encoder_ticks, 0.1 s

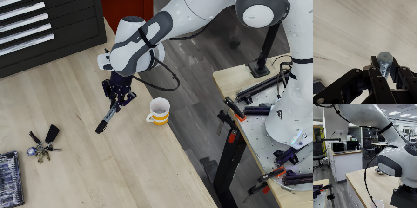R joints -29 28 1 -119 44 149 -105, 561 -248 80, 31 24 -92, -63 78 -1, 21. Camera 669 538 1207, -18 -55 -82, -95 32 0
1716,2371,2061,693,2546,3746,853,21

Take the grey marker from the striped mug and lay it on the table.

1687,2452,2096,756,2597,3760,799,0
